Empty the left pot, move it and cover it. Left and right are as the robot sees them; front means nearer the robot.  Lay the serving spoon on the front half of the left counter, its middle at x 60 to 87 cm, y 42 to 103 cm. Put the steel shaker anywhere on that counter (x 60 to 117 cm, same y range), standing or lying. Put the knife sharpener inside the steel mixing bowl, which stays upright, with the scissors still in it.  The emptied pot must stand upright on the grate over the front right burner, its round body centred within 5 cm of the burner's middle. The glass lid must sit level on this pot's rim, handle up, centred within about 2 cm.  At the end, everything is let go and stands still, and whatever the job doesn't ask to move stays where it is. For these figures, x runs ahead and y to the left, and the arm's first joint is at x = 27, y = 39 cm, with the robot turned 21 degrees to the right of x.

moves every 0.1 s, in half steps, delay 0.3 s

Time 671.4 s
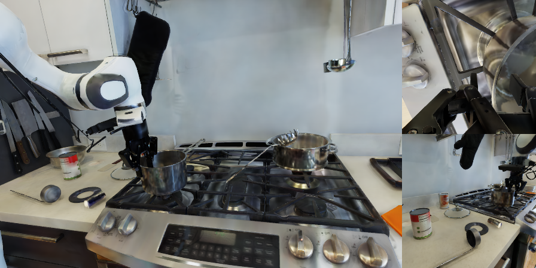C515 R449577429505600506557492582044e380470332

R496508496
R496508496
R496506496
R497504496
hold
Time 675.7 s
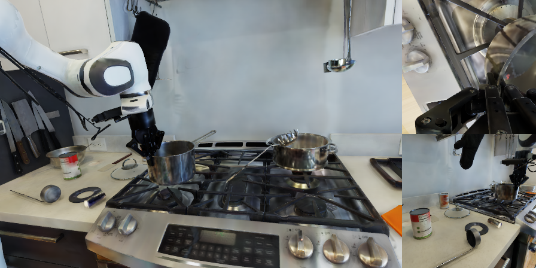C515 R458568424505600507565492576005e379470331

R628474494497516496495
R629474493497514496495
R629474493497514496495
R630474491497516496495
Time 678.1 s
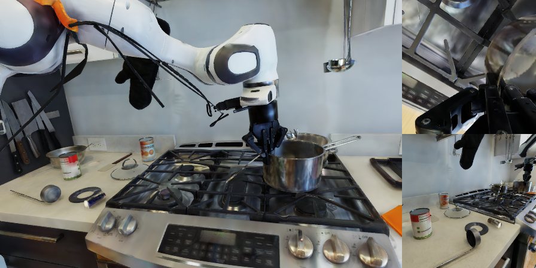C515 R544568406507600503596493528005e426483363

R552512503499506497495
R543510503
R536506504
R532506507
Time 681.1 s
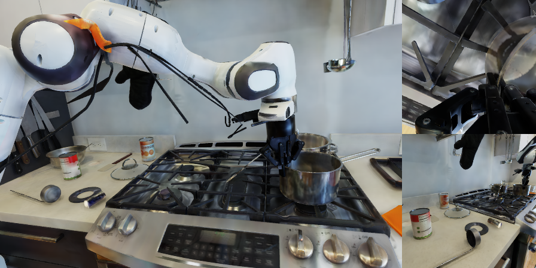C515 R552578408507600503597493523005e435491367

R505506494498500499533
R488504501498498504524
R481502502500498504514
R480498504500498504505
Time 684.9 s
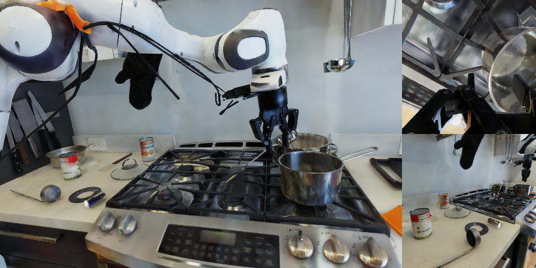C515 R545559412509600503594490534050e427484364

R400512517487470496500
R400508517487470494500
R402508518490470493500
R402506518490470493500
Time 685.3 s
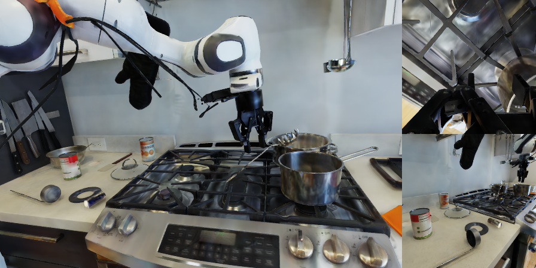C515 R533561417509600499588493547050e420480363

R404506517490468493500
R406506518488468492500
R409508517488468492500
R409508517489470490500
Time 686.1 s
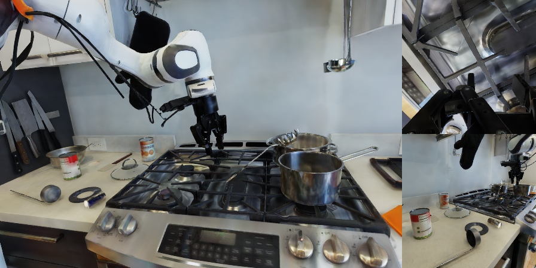C515 R504564429514599494569495572050e405473356

R415504518492470489500
R416504521492468489500
R418504522494468490500
R420504523495470488500
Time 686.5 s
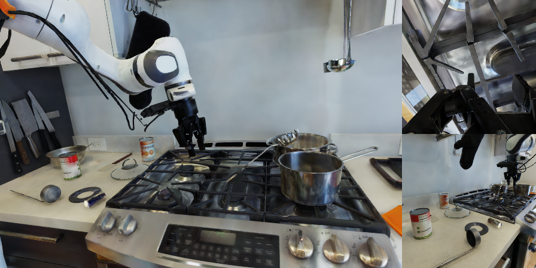C515 R489566435518598494555495584050e398471352

R422504522495470488500
R422504522495470488500
R421504523495470488500
R422502526496470487500
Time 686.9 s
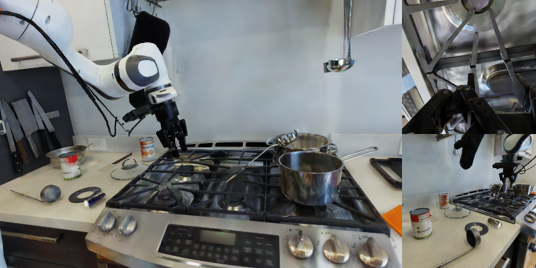C515 R475567440523597494540496591050e393470349

R424502527497468487500
R424502527497470487500
R424502527497470487500
R426500528497470487500
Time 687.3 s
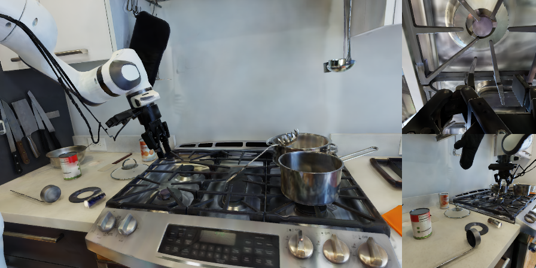C515 R463569445527596496527496596050e390470346

R425500530499470488500
R426500532499470488500
R426500532500468487500
R427500535500468487500
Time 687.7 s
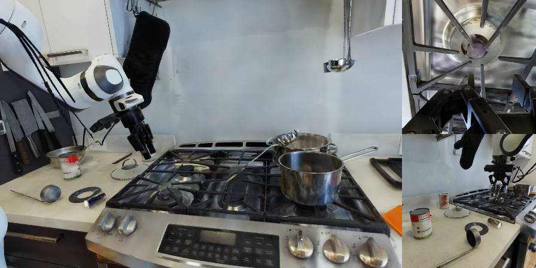C515 R447570451532595500510497599050e386470344

R428502538500468487500
R429502543500468487500
R432502547502466487500
R434504552502466487500
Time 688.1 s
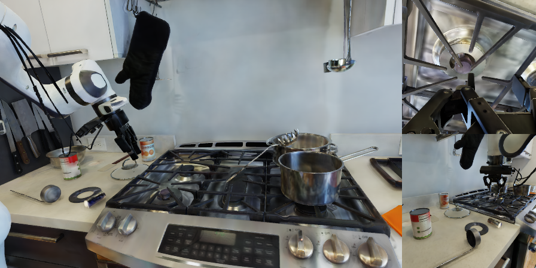C515 R436572456535593504495497600050e384470343

R436508557502466487500
R437510565502464487500
R441514573502464487500
R443516579501464489500
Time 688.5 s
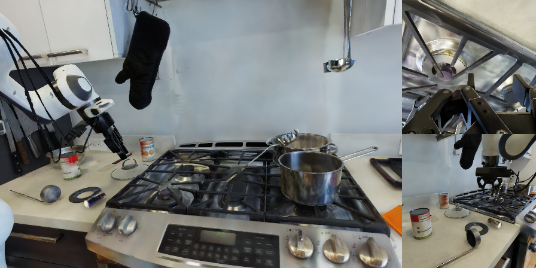C515 R422573463539591512476497597050e383470344

R449518589501464489500
R454518598503462490500
R463518607504462488500
R467520611504462488500
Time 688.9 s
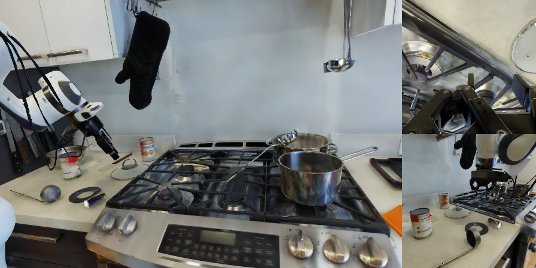C515 R412575470541589520460498592050e383470347

R478520612503464490500
R486520605504470493500
R495516596504474493500
R502512572503484495500
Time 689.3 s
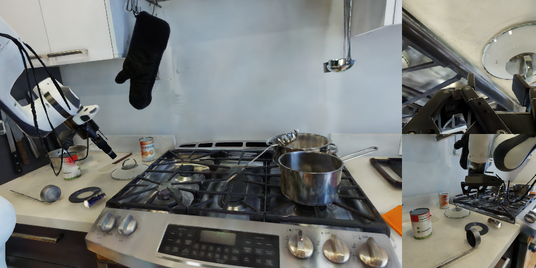C515 R404578483541586531441499581050e385471356

R506508563503486495500
R509506558503488495500
R513504555503488495500
R514504552504490497500
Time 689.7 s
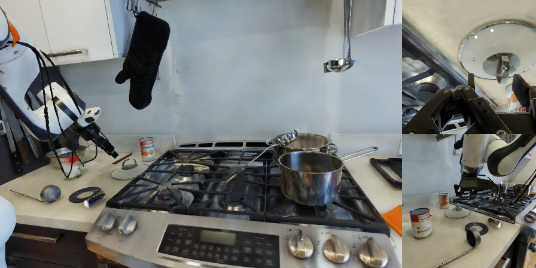C515 R402580492539585536433500574050e388473363

R516506548504492497500
R517506546502492496500
R518506545503494495500
R516504544503494495500
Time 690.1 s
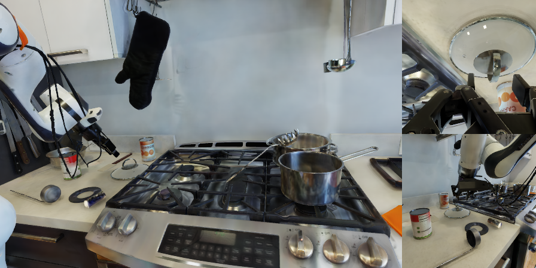C515 R401581496538584539429499570050e389474366

R516504539504494497500
R515502532
R517502529
R517500524
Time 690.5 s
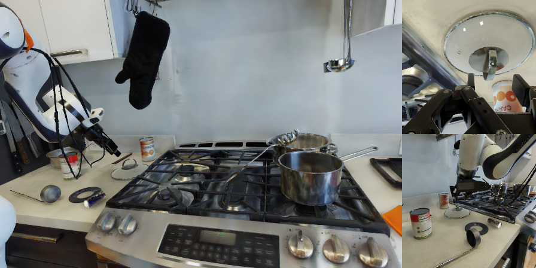C515 R402581499537584540427500568050e390475368

R517500524
R518500522
R514500521
R508502515
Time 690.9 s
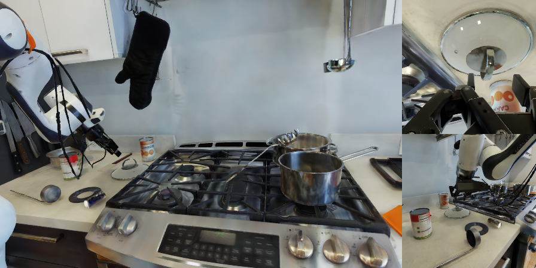C515 R402582500537584541426500567050e391475369

R500502509
R496500503
R494498499
R497498496
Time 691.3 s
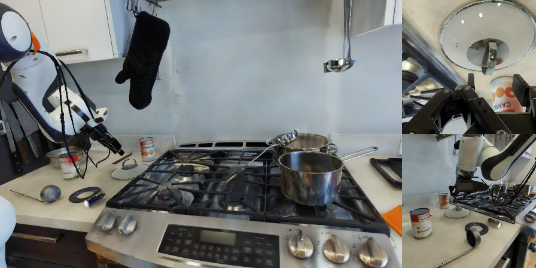C515 R404582502537583541426500567050e392476371

R500498496
R503498495
R503498495
R503498495
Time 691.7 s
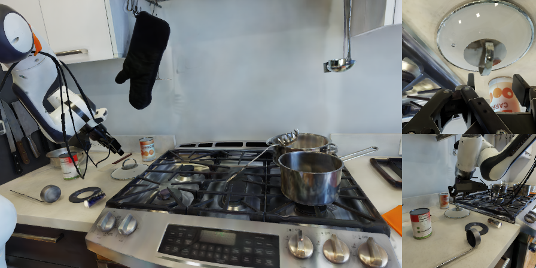C515 R403582503537583542425500567050e392476372

R500498496
R500498496
R500498496
R510516507500504500500
R522534520
R520534519
R522546529500506500500
R518548536
R518546540
R512536535
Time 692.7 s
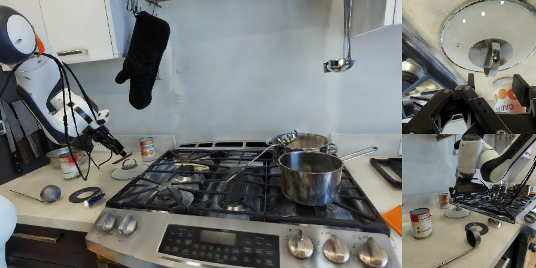C515 R407585503539583541427501568050e393477374

R510532534501504503500
R507528530
R506526528
R507526526
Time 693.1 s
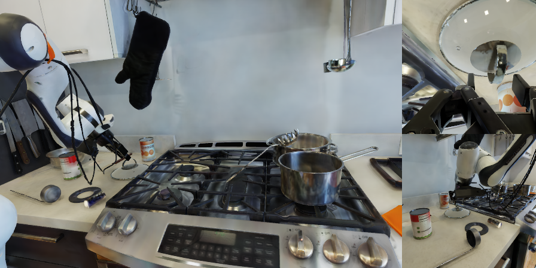C515 R409590506540583540428501569050e395480378

R505524525
R505524525
R505524525
R503520521
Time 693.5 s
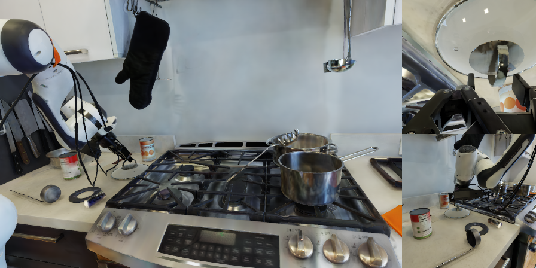C515 R411593508540583539429501570050e396481381

R499516520
R498512517
R496510516
R497508514
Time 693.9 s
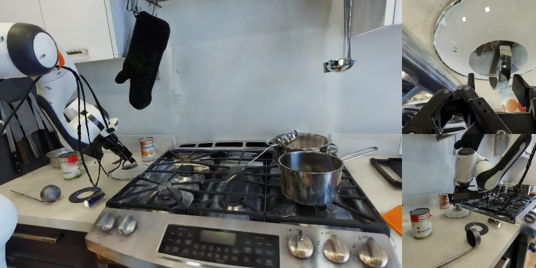C515 R412595509540583539429501570050e396483383

R497510514
R496510512
R498508508
R498504504
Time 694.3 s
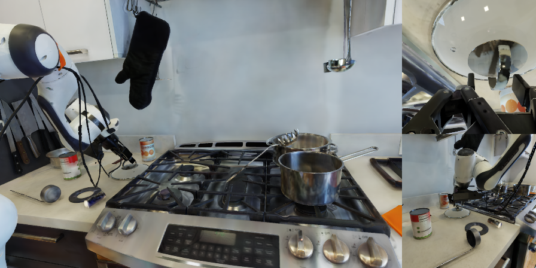C515 R412595510540583540429501570050e397483384

hold
hold
hold
hold
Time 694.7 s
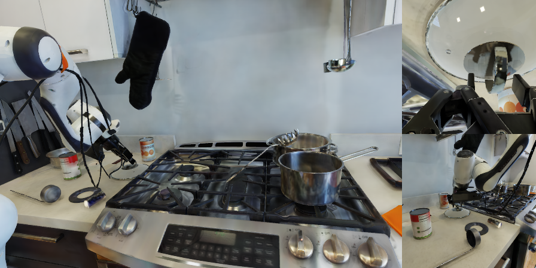C515 R412596511539583540429500570050e397484385

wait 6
R501498498500502500460
R501498498500502500460
R501498498498502499460
R501498498498502499463
R501498498498502499473
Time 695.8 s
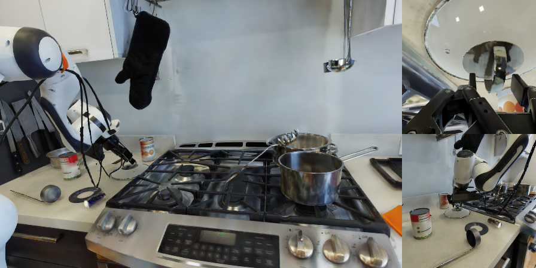C515 R411596512539583540429500570037e397484385

R501498498498502499483
R501498498498502499487
R501498498498502499487
R501498498498502499487
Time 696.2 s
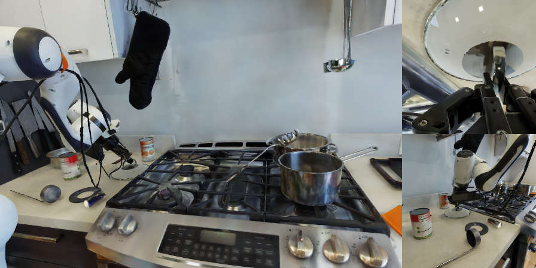C515 R411596512539583540429500570013e397484385

hold
hold
hold
hold
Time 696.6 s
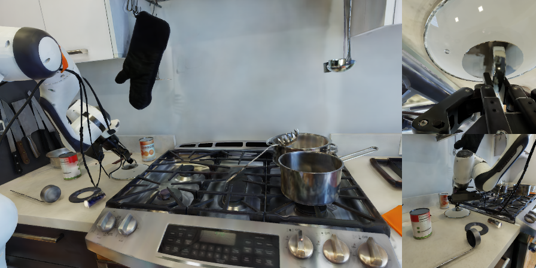C515 R411596511540583540429500571013e397484385

hold
hold
hold
hold
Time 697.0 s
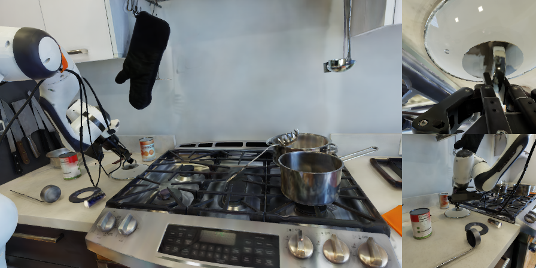C515 R412596511540583539430500571013e397484385

R493480479
R487460460
R481440439
R477426424
R478420413
R480422410
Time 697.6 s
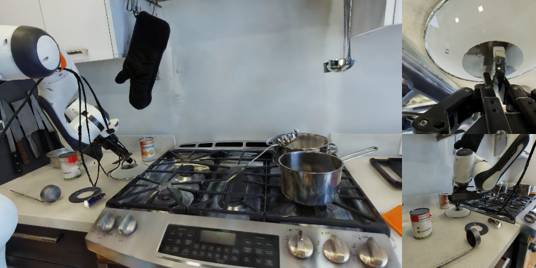C515 R411594510539583539430500572013e396483383

R486424406
R491428406
R500428406
R506428407
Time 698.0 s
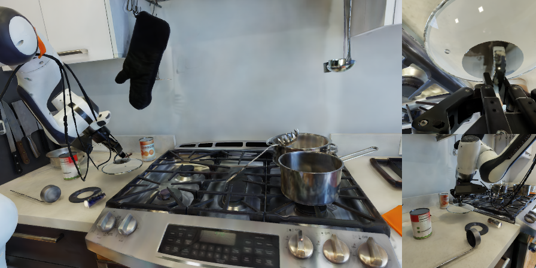C515 R406583500539583539430500572013e391476370

R519430409
R527430411
R543436414
R554440418
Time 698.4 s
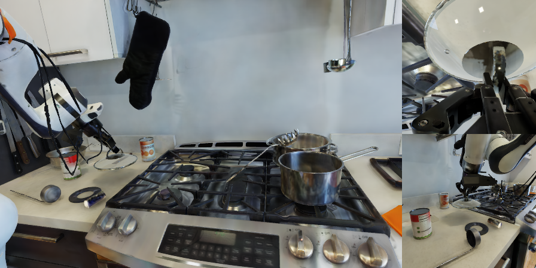C515 R405574490539584538430500572013e387472358

R567448424
R572454431
R576460437
R577464444504494500490
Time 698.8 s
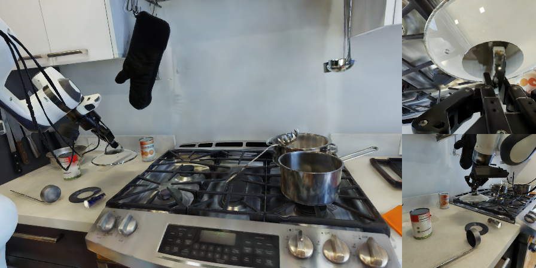C515 R412565478540584537431501572013e383470343

R577468449504494500490
R578468456507494499490
R579470459507494499490
R580470461507494499490
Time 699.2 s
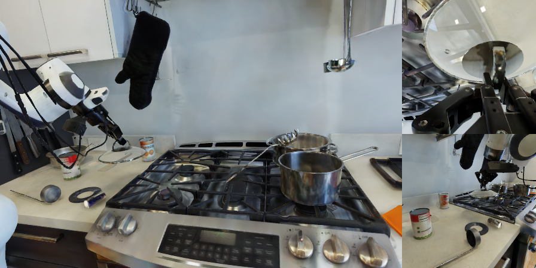C515 R424561468540584536431502572013e382470334

R581472462507494499490
R585472464507494499490
R587472465506494496490
R588472466506496496490
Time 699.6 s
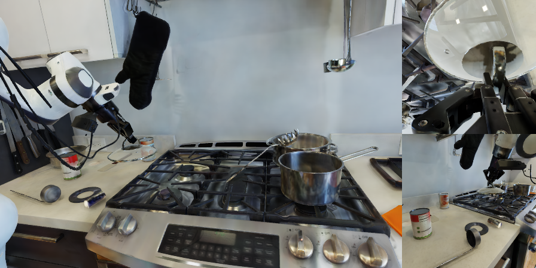C515 R436558462540584536431501572013e383470328

R590474467506496496490
R591474469508496497490
R593476470508496497490
R595476471506496496490
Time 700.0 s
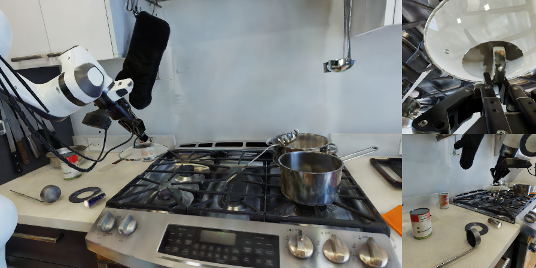C515 R449556455539585536431501572013e384471325

R597476472507496495490
R599474476507496495490
R602474479507496495490
R606474481505496494490
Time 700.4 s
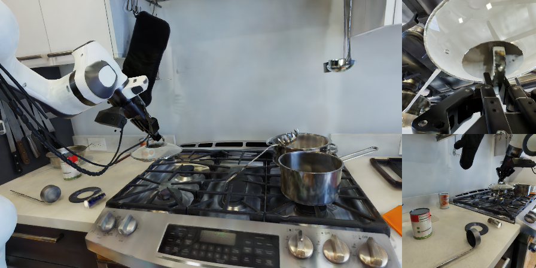C515 R461555449538585536431500572013e386471323

R606476484505496494490
R609478487504496493490
R612482491504496493490
R613482494504498493490
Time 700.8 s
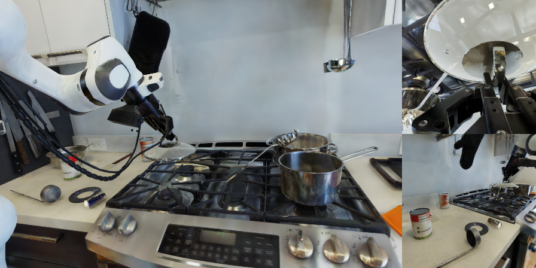C515 R474553443538585538430499572013e388471323

R612484495504498493490
R614484496504498493490
R614484494504498493490
R617484494502498492490
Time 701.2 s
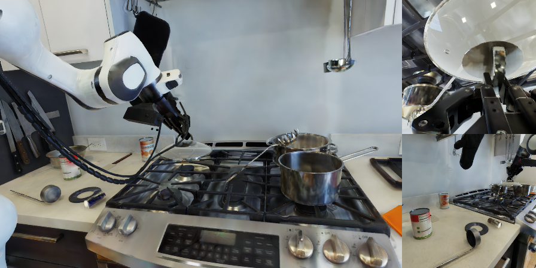C515 R487553438537585538430499572013e392471324

R620482493503498490490
R620482493503498490490
R623482492501498489490
R623482490501498489490
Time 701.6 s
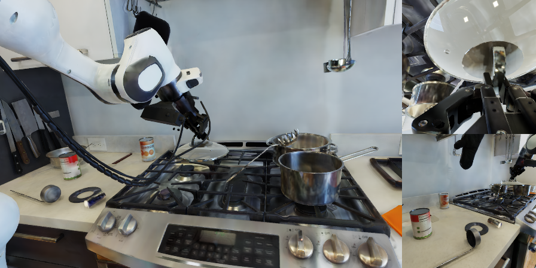C515 R500553434536585539430497571013e396471328

R623480490499500488490
R624480488499500488490
R623480485497500487490
R624480484495500488490
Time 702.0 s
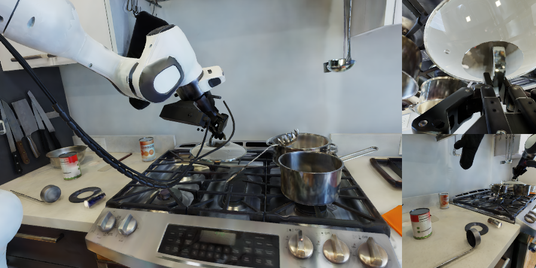C515 R512552431535584540429496571013e401471333

R625480482495500488490
R626478480493500487490
R629478479493500487490
R630480477490500488490
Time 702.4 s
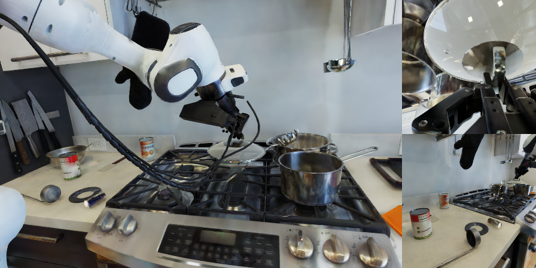C515 R527552427535583542429494571013e405472344

R631482474490502488490
R634486468487502489490
R632488468489502490490
R631492469489502490490
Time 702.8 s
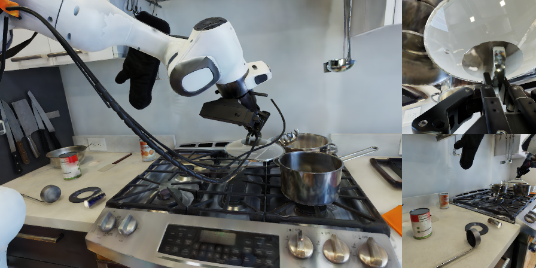C515 R538551425535583544429493570013e407474355

R626494471491500491490
R615496475491500491490
R601496477493500492490
R578496483492502494490
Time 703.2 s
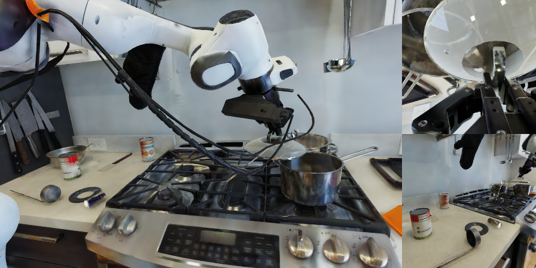C515 R554550420537583543429495570013e415480368

R568496485494502495490
R563496486494502495490
R560494487495502493490
R557496484495502493490
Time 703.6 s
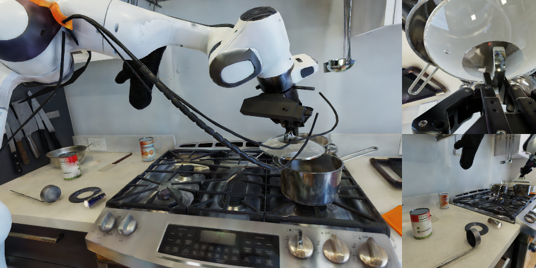C515 R562550418537583542429497570013e421484372

R553498484496500494490
R550498485496500496490
R551498483496500496490
R551496483496502494490
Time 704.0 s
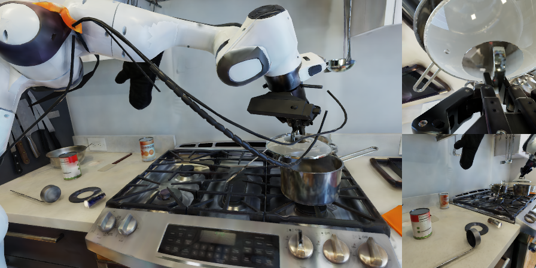C515 R567550417537583541429497570013e425487374

R545498486496502494490
R538500487496502494490
R530500488496500496490
R528500489496500496490
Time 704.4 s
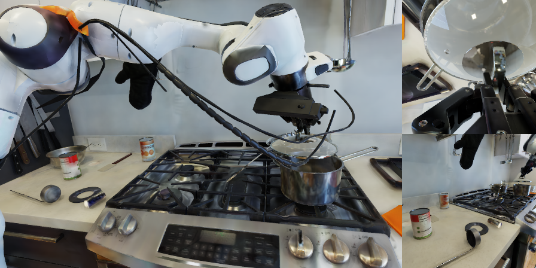C515 R570549416538583541429497570013e427489374

R528498489496500496490
R529498487496502494490
R524500487
R518502491
